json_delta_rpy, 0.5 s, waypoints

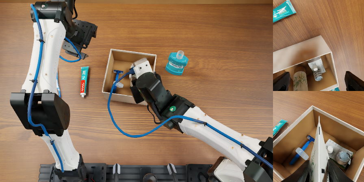R 318 37 178, 69 37 -62, 47 -88 -1, 21. L 427 207 205, 17 -22 -96, 90 -36 25, 69. Camera 31 37 927, 30 0 -95, 1 -100 0

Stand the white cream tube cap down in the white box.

{"right": {"position": {"x": 1.0, "y": -0.8, "z": -6.2}, "rotation": {"roll": -0.9, "pitch": 0.5, "yaw": -0.4}, "grip": 0.15}, "left": {"position": {"x": 0.1, "y": 0.0, "z": 0.0}, "rotation": {"roll": 0.0, "pitch": 0.0, "yaw": -0.1}, "grip": 0.72}}
